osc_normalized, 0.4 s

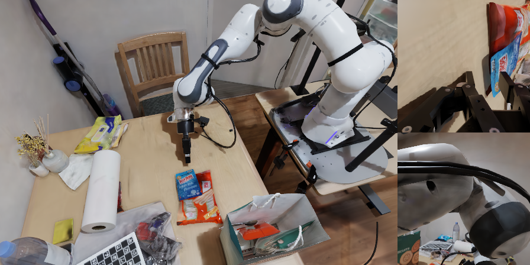R 589 -39 27, 15 80 -59, 13 57 81, 36. Camera 674 429 788, -17 -61 -77, -96 27 0

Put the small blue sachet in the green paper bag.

[-0.001, -0.002, -0.003, 0.000, 0.000, 0.000, 0.20]
